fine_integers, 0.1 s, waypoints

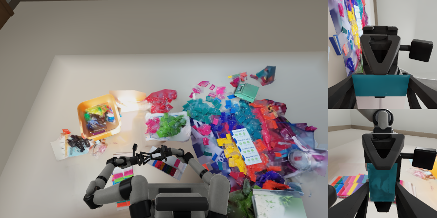R 356 146 214, -24 97 1, 97 24 8, 33. L 355 155 216, 24 -97 1, -8 -1 100, 62. Camera -89 49 1465, 55 1 -83, 0 -100 -2
35576,14615,21438,-9754,-13622,-10886,3311,35471,15525,21564,15632,1319,2546,6193

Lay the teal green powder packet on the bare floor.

35576,14542,21402,-9792,-13784,-10797,2775,35471,15525,21564,15635,1298,2474,5444
